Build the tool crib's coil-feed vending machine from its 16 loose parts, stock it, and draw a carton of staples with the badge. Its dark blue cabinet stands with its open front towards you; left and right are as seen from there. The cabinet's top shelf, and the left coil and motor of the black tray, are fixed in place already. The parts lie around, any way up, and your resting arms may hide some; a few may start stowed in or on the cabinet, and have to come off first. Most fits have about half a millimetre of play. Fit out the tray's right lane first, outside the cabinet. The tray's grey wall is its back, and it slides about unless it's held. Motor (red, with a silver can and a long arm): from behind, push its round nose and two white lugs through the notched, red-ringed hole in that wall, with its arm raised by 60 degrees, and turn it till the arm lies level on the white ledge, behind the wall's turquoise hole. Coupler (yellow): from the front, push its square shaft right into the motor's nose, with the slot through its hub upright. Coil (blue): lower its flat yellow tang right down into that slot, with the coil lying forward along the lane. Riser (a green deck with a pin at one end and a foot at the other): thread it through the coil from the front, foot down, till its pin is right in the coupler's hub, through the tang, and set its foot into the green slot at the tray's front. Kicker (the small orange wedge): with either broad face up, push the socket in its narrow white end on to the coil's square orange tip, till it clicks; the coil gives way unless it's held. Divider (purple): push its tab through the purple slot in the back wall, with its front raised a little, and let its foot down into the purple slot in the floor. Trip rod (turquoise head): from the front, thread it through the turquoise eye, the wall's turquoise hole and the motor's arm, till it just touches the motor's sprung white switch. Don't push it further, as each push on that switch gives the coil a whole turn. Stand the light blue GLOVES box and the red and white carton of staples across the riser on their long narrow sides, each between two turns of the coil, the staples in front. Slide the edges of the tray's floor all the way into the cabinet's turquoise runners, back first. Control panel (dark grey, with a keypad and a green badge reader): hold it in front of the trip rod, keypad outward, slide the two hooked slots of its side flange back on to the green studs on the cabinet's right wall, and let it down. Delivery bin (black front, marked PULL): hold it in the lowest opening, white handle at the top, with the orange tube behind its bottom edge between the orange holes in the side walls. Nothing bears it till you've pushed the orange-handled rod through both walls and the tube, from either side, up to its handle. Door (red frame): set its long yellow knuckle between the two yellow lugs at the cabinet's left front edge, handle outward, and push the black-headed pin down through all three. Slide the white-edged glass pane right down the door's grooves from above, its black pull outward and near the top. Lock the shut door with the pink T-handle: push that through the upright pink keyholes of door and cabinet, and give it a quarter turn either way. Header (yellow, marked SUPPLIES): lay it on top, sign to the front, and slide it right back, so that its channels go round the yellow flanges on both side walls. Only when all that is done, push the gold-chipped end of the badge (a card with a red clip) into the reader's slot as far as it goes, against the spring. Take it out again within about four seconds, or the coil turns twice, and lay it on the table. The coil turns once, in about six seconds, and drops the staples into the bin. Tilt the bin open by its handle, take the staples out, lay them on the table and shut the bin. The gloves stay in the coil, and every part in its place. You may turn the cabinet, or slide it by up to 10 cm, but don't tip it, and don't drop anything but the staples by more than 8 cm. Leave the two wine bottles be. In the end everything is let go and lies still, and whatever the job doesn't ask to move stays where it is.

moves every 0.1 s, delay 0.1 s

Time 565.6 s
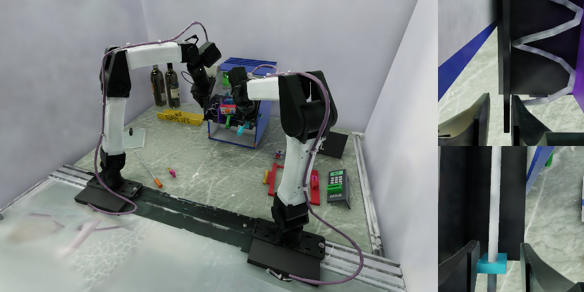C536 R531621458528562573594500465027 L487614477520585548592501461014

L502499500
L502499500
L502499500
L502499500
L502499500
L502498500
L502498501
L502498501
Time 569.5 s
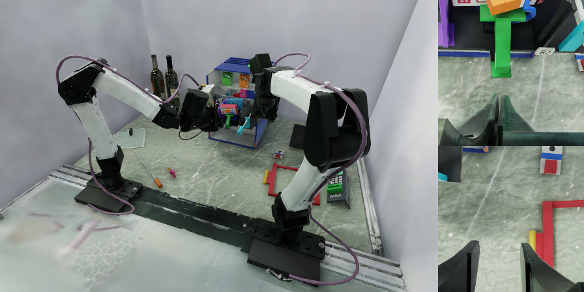C536 R541610437521569569595504468027 L504619449555526579583474451000

R500498501 L505510502505498498500
R500498501 L505511501505498499500
R500498501 L504508501504498500500
R500498501 L502506502503498501500
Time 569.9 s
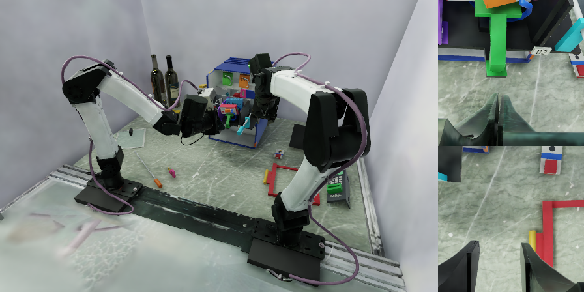C536 R541610437521569569595504468027 L505620448556521580582472450000

R500498501 L501505503503498502500
R500498501 L500506504502498503500
R500498501 L500508503502499504500
L500509503502499504500
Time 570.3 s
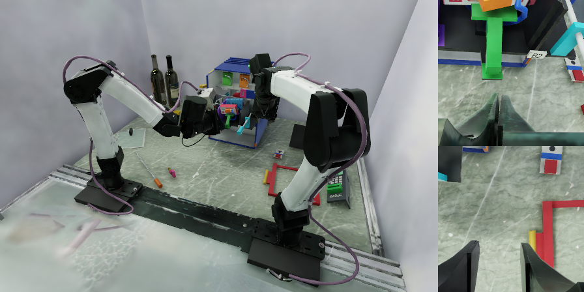C536 R541610437521569569595504468027 L506620448555518581582471451000

R500498501 L500509502501499504500
L500506502
L499502501
hold
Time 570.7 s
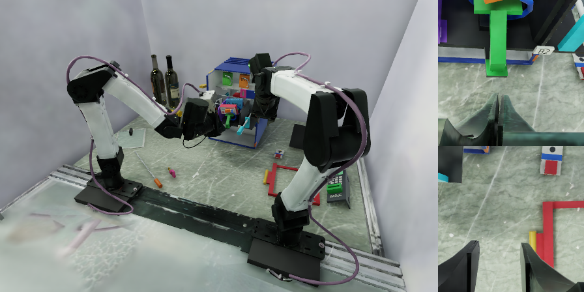C536 R541609437521569570595504468027 L506622449554519582583474451000

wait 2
L503498506
L506497512500500499500
L508497516
L511495518
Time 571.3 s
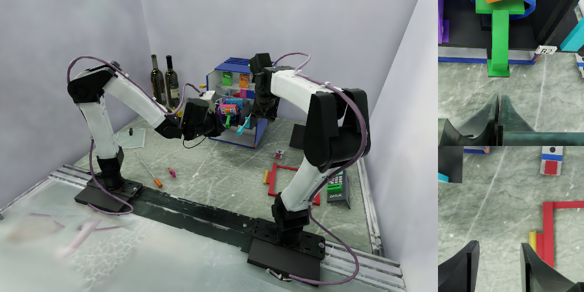C536 R541609437521569570595504468027 L505623450553520582584476451000

L512490514500501496500
L513486511501502495500
L512487510501502495500
L512488511500502495500
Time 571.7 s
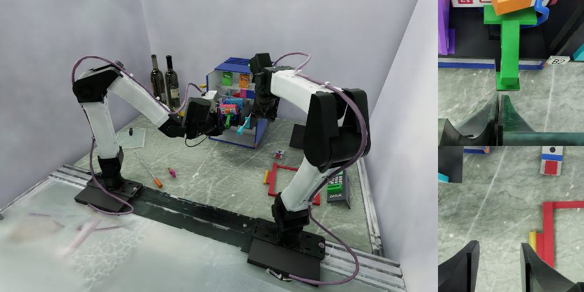C536 R541609437521569570595504468027 L506624453553521583585477452000

L512488512500502495500
L512487512500502495500
L512488511500502495500
L511487510500501495500
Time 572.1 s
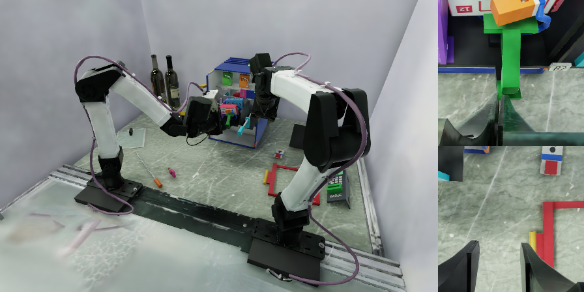C536 R541609437521569570595504468027 L507624455553521582584477451000

L510487510500501495500
L510487509500501495500
L509488507500501495500
L509488507500501495500
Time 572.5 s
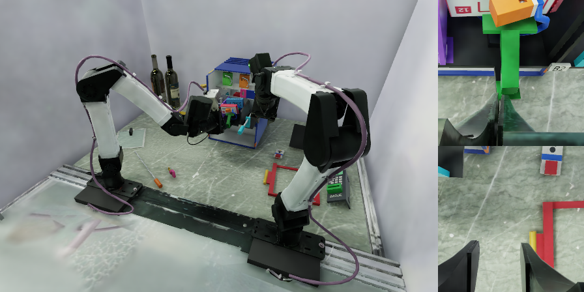C536 R541609437521569570595504468027 L508624456553521582584477451000

L509488507500501495500
L508488507500501495500
L507489505500501495500
L506490503500500495500
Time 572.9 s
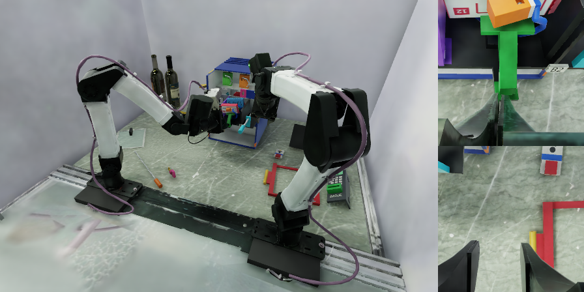C536 R541609437521569570595504468027 L509623457554521582584476451000

L503494500500500497500
L501497500
hold
hold
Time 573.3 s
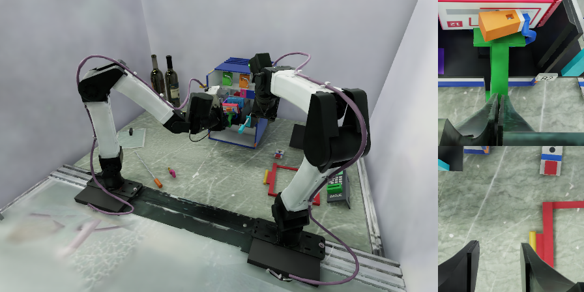C536 R541609437521569570595504468027 L510621458555519581583474450000

hold
L500500502
L502500505
L503500508
L503500510
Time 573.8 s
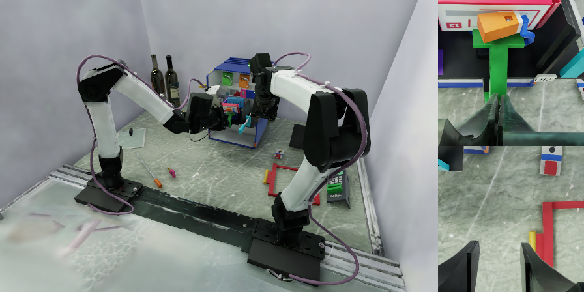C536 R541609437521569570595504468027 L510621458555519581583474450000

L503501512
L502502512
L502504511
L501508510500500503500
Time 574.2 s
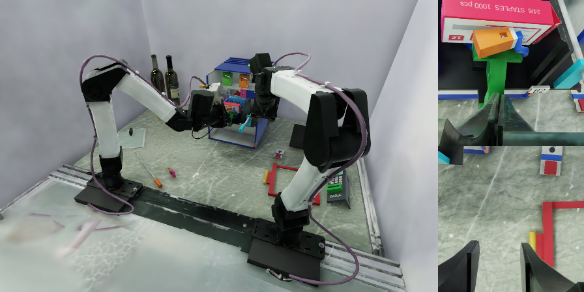C536 R541609437521569570595504468027 L512619461555516582582471450000

L500511509500500504500
L499513510499500505500
L499514511499500506500
L499515512499500507500
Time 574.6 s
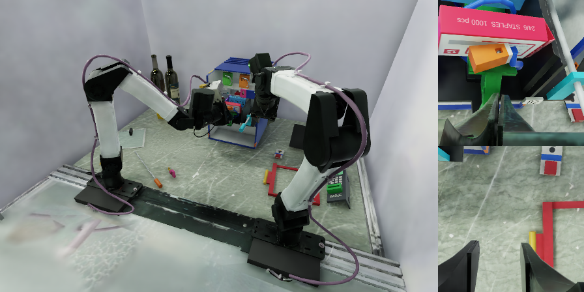C536 R541609437521569570595504468027 L514617463556514581581468450000

L498516512499499508500
L497517512499499508500
L497518511499499508500
L497519511499500509500
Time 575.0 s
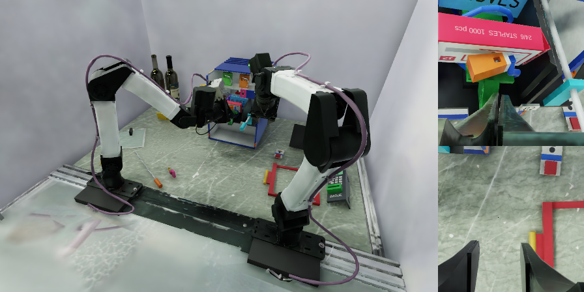C536 R541609437521569570595504468027 L515616466556514581580467450000

L497519512499499509500
L496520512499499509500
L496520512499499510500
L496521512499499510500
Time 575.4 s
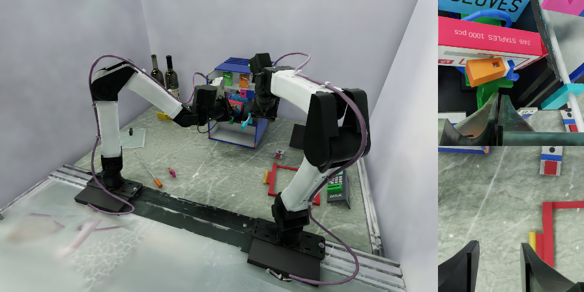C536 R541609437521569570595504468027 L517616468557513581580466450000

L496521512499499510500
L495522512499499510500
L496519510499500510500
L496517510499500509500
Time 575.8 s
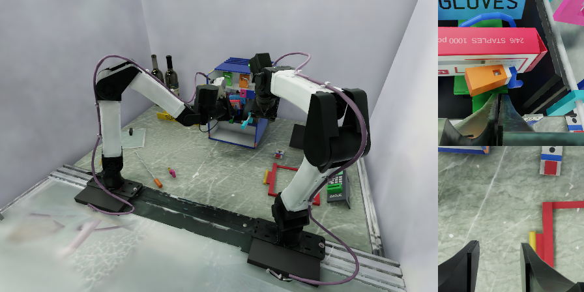C536 R541609437521569570595504468027 L518617471556514581580467450000

L496516512499499509500
L496514513499499508500
L495514514500498508500
L495513515500498508500
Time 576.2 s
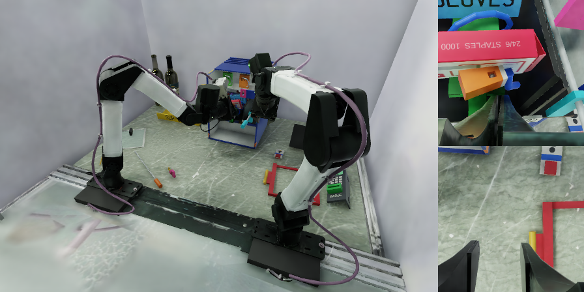C536 R541609437521569570595504468027 L519618473558515580580467449000

L494512515500498508500
L494512516500497508500
L493511516500497508500
L494511516500497508500
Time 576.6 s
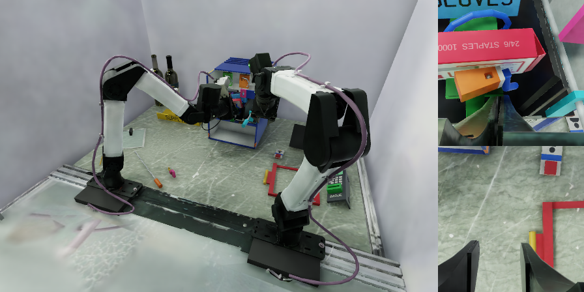C536 R541609437521569570595504468027 L521618475558515580579468448000

L493511516500497508500
L494511516500497507500
L493511516500497507500
L493511517500497507500
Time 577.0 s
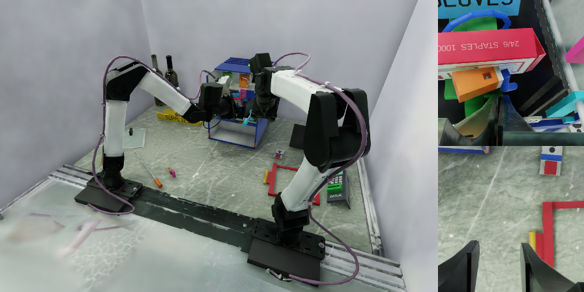C536 R541609437521569570595504468027 L522618478558515580579468448000

L493511517500497507500
L493511517500497507500
L493511517500497507500
L493511517500497508500
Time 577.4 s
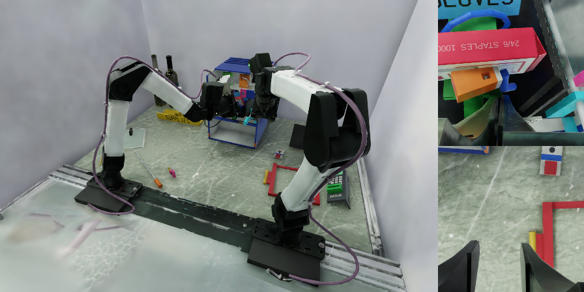C536 R541609437521569570595504468027 L523618480558515580579468448000

L493511517500497508500
L493510517500497508500
L493510517500497507500
L493511517500497507500
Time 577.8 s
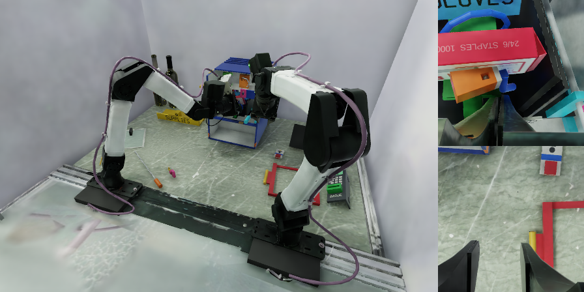C536 R541609437521569570595504468027 L524618483558515580579468448000

L493511517500497507500
L493510517500497507500
L493510517500497507500
L493511517500497507500
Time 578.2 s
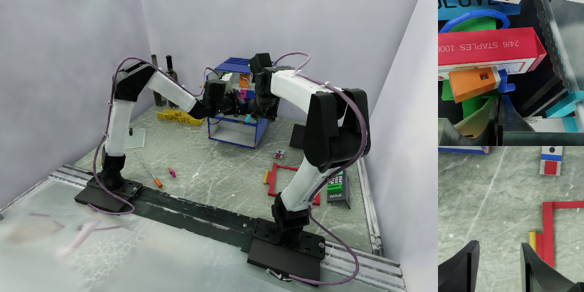C536 R541609437521569570595504468027 L525618486558515580579468448000

L493511517500497507500
L493510517500496507500
L493511517500496507500
L493511517500497507500
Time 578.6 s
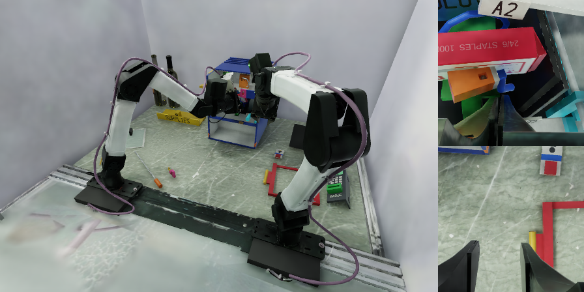C536 R541609437521569570595504468027 L526619488558515580579468448000

L493510517500497507500
L493510517500497507500
L492510514500497507500
L491511511499497507500
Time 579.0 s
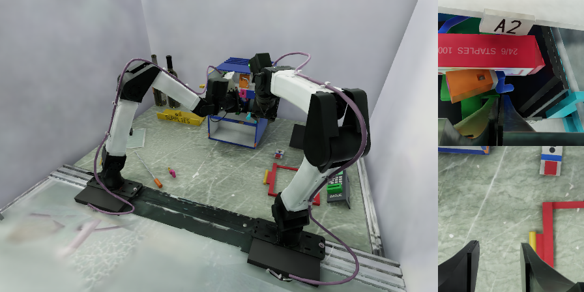C536 R541609437521569570595504468027 L528619491558515580579468448000

L490510510500497507500
L490510510500497507500
L489510510500497506500
L489510510500497506500
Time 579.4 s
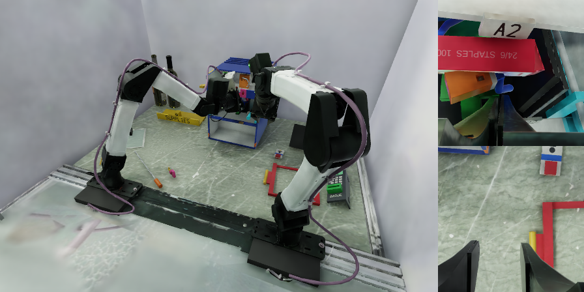C536 R541609437521569570595504468027 L528619491558516580580469448000

L490510509500497506500
L490510509500496506500
L490510509499496505500
L490510508499496505500
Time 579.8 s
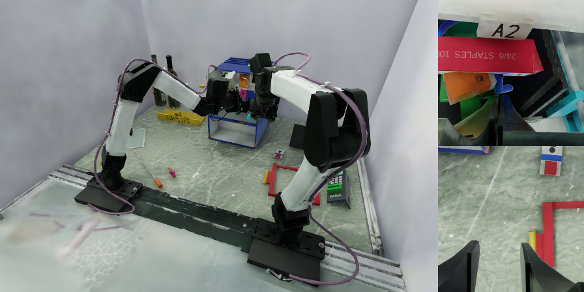C536 R541609437521569570595504468027 L528619491559516579580470447000

L490509508499496504500
L490509508499496504500
L489509505499496504500
L488509502500496504500
L487508500500496504500
L486508497499496504500
L485508494499496504500
L483508492499496504500
L482508489499496504500
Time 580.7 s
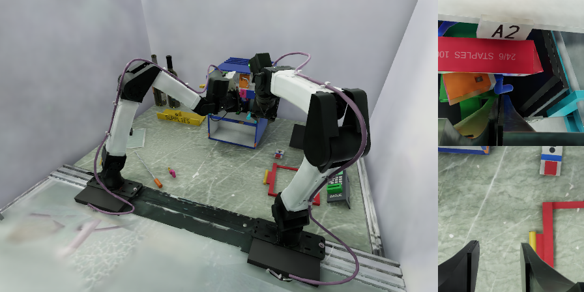C536 R541609437521569570595504468027 L528619491559516579580470447000

L482508487499496504500
L483508485499496505500
L484508484499496505500
L484509482499496505500
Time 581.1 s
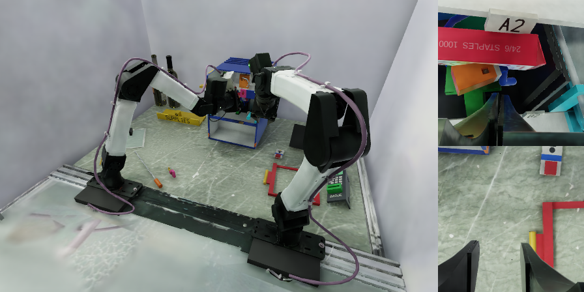C536 R541609437521568570595504468027 L526618490558515580580470448000

L485509481499497505500
L486508480498497505500
L487508479498497505500
L487507479498498504500
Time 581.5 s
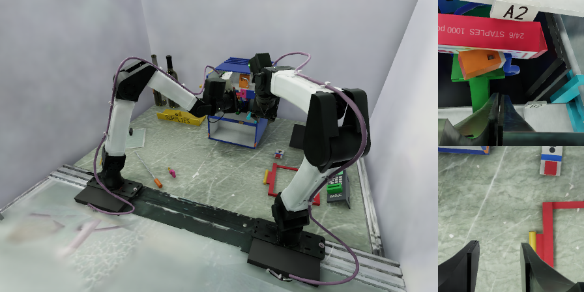C536 R541609437521568570595504468027 L524618488557515581581471449000

L488507477498498504500
L488507477498499504500
L489507476498499503500
L490506476498499503500
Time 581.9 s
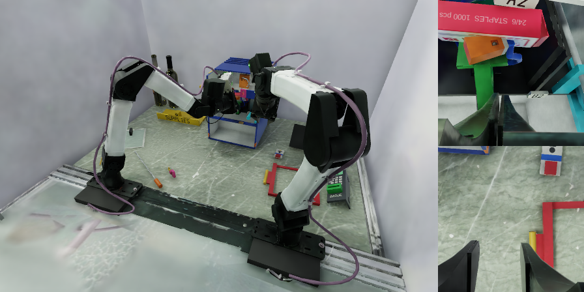C536 R541609437521568570595504468027 L522618486556516581582472450000

L491505475498499503500
L493504475
L498499474499503500500
L501496475499504499500
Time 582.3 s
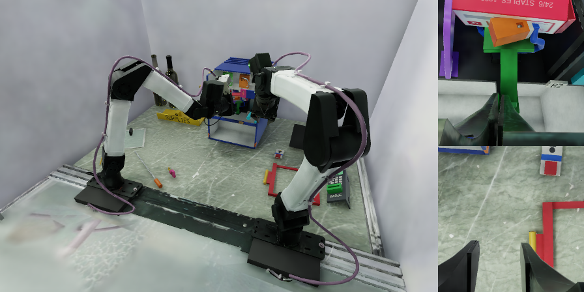C536 R541609437521568570595504468027 L518621486550519584585474455000

L505494475499506498500
L507491475499506497500
L507490475499506497500
L507490475499506497500
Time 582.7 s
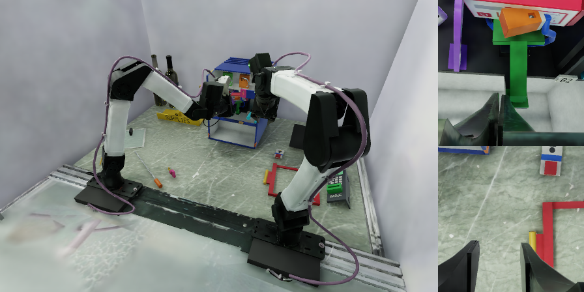C536 R541609437521568570595504468027 L517622486550520585586475455000

L507490478499506497500
L505494486500504497500
L503500495
L502505499
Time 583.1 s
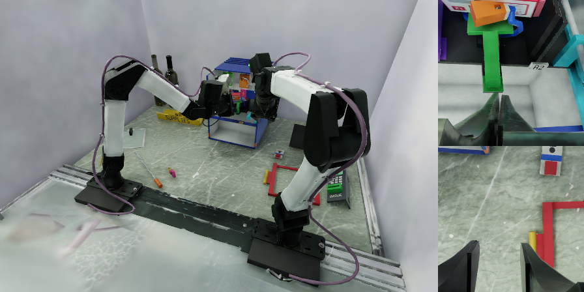C536 R541609437521568570595504468027 L519618480554518582584474451000

L503503500
L502502501
L502502501
L502502501
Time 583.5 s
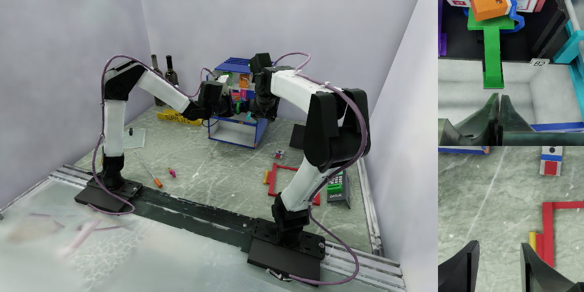C536 R541609437521568570595504468027 L519619480554519582583474451000

L501502501
L501502501
L501503501
L501504501
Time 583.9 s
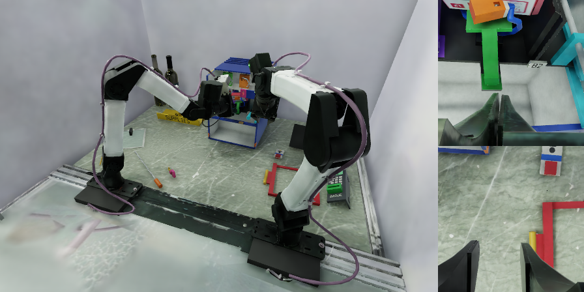C536 R541609437521568570595504468027 L519618480554518582583473451000

L500504501
L500503501
hold
hold
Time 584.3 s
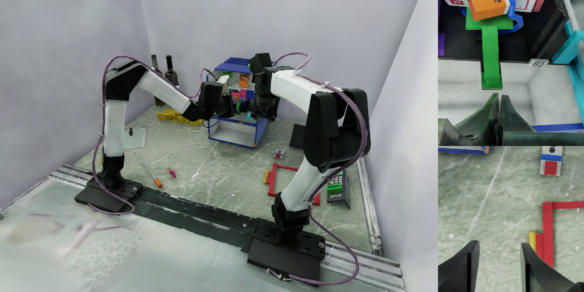C536 R541609437521568570595504468027 L519619480554518582583473451000

hold
L497499504
L494498507
L492497510
L489496512
L487496515
L487495514
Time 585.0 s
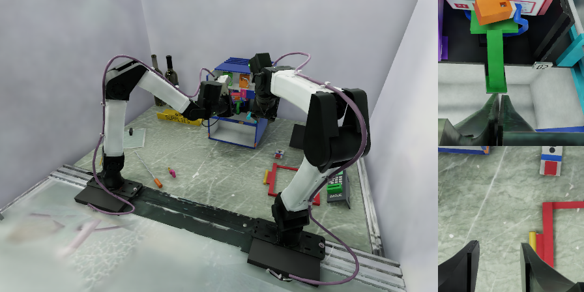C536 R541609437521568570595504468027 L518620482554519582583473451000

L492493513
L496492512
L500492512
L502491513
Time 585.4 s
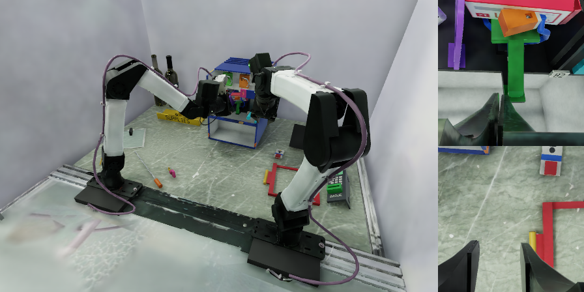C536 R541609437521568570595504468027 L516620485554519582583472452000

L504491515
L505491516
L504492514
L502492510
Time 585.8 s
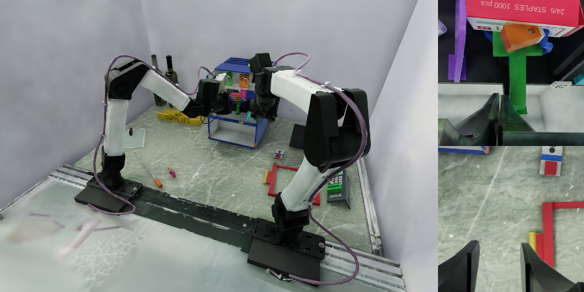C536 R541609437521568570595504468027 L517620488555519582583471451000

L500493507
L501493506
L502493505
L503493505
L504493504
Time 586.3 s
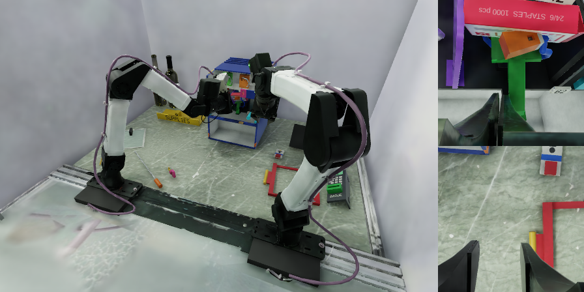C536 R541609437521568570595504468027 L518620488555518582582471451000

L505493503
L505494502
L506494501
L505495501
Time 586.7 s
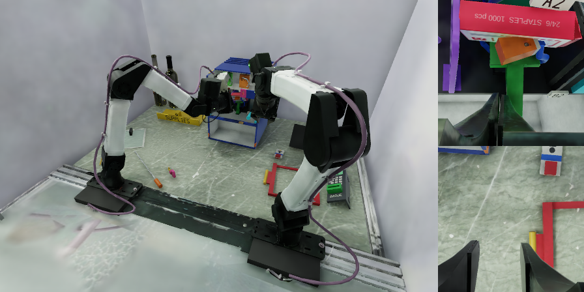C536 R541609437521568570595504468027 L519619489555518582582471451000

L505495501
L504494501
L503494500
L503494500
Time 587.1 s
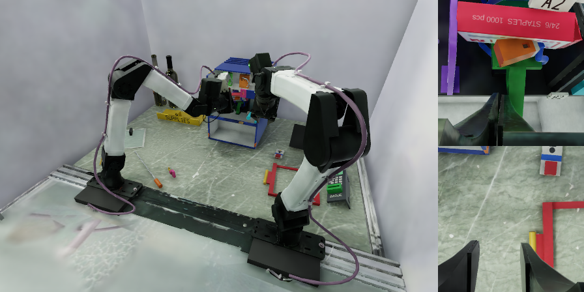C536 R541609437521568570595504468027 L519619489555518582582471451000

L503494500
L503494500
L502496499
L501498499
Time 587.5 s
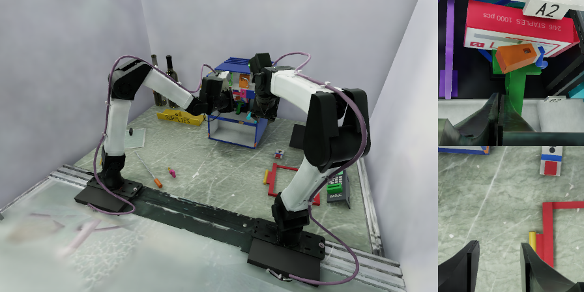C536 R541609437521568570595504468027 L520618489554518582583472451000

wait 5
L497500497
L495500493
L493501489
L490501485
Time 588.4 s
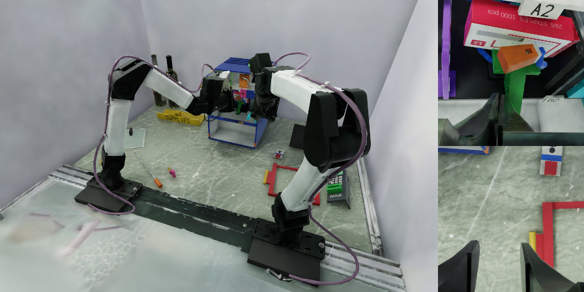C536 R541609437521568570595504468027 L520618489554519582583473451000

L492502484
L494497486
L496492491502500496500
L497492493502499496500
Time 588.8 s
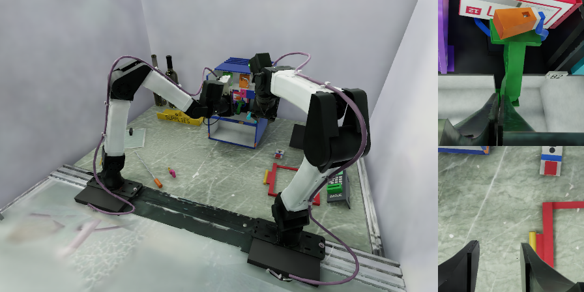C536 R541609437521568570595504468027 L519622485554522581583475451000

L497492494502498496500
L497492496502498496500
L498494498501498496500
L499497500501498496500
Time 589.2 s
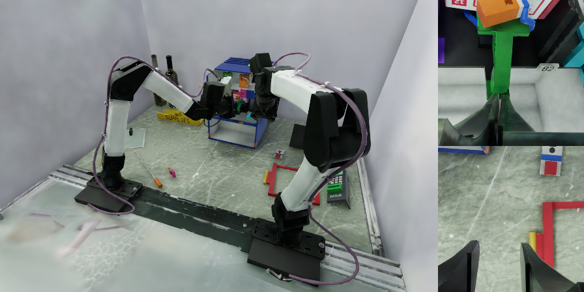C536 R541609437521568570595504468027 L520622483555521581583476450000

L498497501501498496500
L498497501501499496500
L498498501501499496500
L498499501501499497500
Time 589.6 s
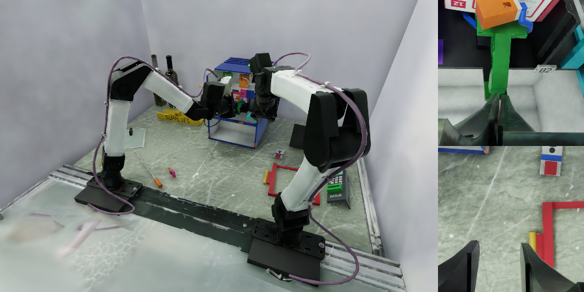C536 R541609437521568570595504468027 L521621483554520581583475450000

L497499501500499497500
L497500501
L497502500
L497502500
